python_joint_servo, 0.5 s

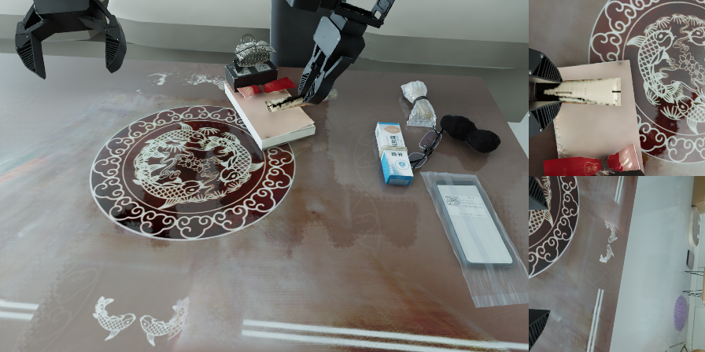R joints 9 -10 -17 -115 9 44 41, 472 -337 191, 78 23 -58, 28 -96 0, 94. L joints -51 36 -88 -109 62 58 15, 305 13 78, 14 -35 -93, -93 -37 0, 19. Camera 893 -14 493, -66 -7 -75, -11 99 1
right.servo_j([0.162, -0.170, -0.296, -2.008, 0.158, 0.774, 0.710])
right.gripper.move(0.094)
left.servo_j([-0.888, 0.626, -1.540, -1.906, 1.081, 1.008, 0.267])
left.gripper.move(0.019)

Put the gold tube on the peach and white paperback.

left.servo_j([-0.706, 0.364, -1.381, -1.786, 1.330, 1.138, 0.717])
left.gripper.move(0.012)
